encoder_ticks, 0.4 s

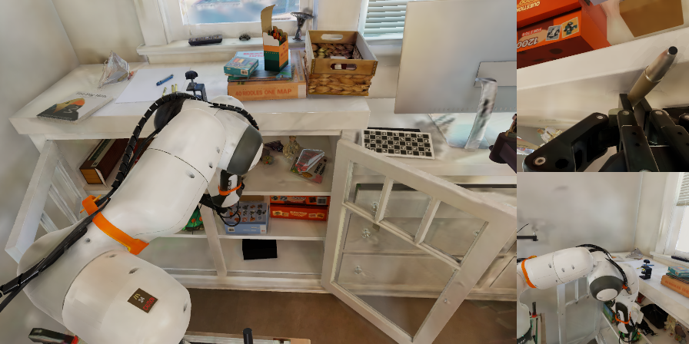R joints -21 69 27 -90 -140 136 136, 742 -18 15, 71 -36 -61, 45 89 0, 10. Camera -186 -253 853, 76 12 -64, 10 -99 -7
1809,2836,2350,1024,457,3593,3597,10

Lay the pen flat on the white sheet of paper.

1792,2778,2352,951,463,3586,3605,0
